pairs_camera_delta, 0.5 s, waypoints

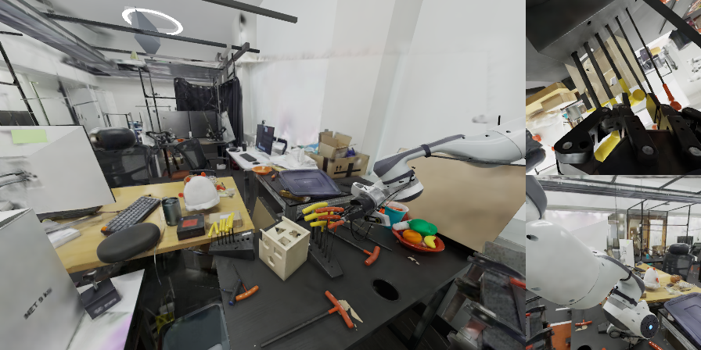R 290 185 659, -87 46 -19, 14 -13 -98, 25. Camera 564, 1 -94 -35

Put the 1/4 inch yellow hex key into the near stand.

position x=+70 y=-31 z=-1 rotation rx=-0.1 ry=+0.4 rz=+0.3 grip=+52
